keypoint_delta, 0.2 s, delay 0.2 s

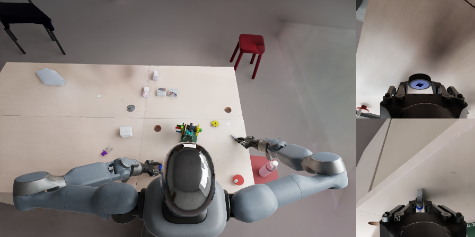R 405 1233 590, -51 68 53, -73 -2 -69, 15. L -82 1191 382, 63 73 26, -48 10 87, 47. Camera 1247, 1 85 52, 100 -1 0

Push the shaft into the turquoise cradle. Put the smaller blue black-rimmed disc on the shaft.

R500500500489500489511500510 L517446518516502455480503540
